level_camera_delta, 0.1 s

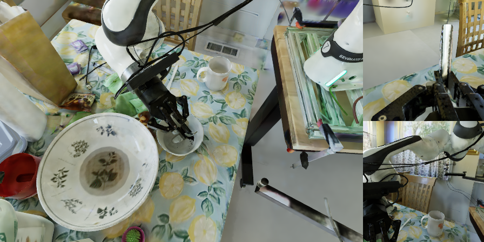R 17 477 204, 63 31 -71, -75 0 -67, 15. Camera 621, 1 89 45, 100 -1 0

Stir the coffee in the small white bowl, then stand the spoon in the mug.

R500506485498500498485
